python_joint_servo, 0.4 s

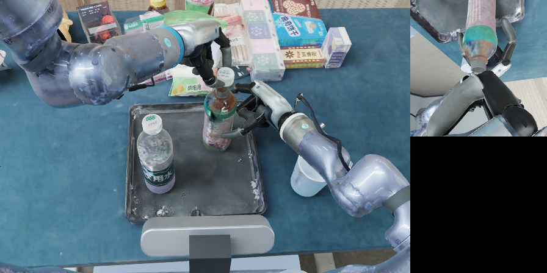R joints 1 -119 59 -105 -6 23 -84, 382 -53 118, -5 98 -21, 100 5 0, 82, tips -34 77 125, -54 149 132, -39 71 72, -53 67 67, -67 70 56. L joints -111 -62 6 -120 -5 52 1, 381 -45 237, -24 -66 -72, 94 -34 0, 28, tips 13 95 115, 36 121 144, 40 64 97, 48 68 75, 62 72 65. Camera -28 18 715, 52 -5 -85, -3 -100 4
right.servo_j([0.010, -2.083, 1.030, -1.837, -0.100, 0.399, -1.464])
right.gripper.move(0.082)
right.move_thumb(-0.034, 0.077, 0.125)
right.move_index(-0.054, 0.149, 0.132)
right.move_middle(-0.039, 0.071, 0.072)
right.move_ring(-0.053, 0.067, 0.067)
right.move_little(-0.067, 0.070, 0.056)
left.servo_j([-1.942, -1.089, 0.099, -2.097, -0.083, 0.902, 0.010])
left.gripper.move(0.028)
left.move_thumb(0.013, 0.095, 0.115)
left.move_index(0.036, 0.121, 0.144)
left.move_middle(0.040, 0.064, 0.097)
left.move_ring(0.048, 0.068, 0.075)
left.move_little(0.062, 0.072, 0.065)

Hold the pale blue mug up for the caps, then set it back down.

right.servo_j([-0.016, -1.775, 1.042, -1.865, 0.031, 0.241, -1.430])
right.gripper.move(0.091)
right.move_thumb(-0.034, 0.076, 0.125)
right.move_index(-0.054, 0.150, 0.132)
left.gripper.move(0.000)
left.move_thumb(0.013, 0.094, 0.115)
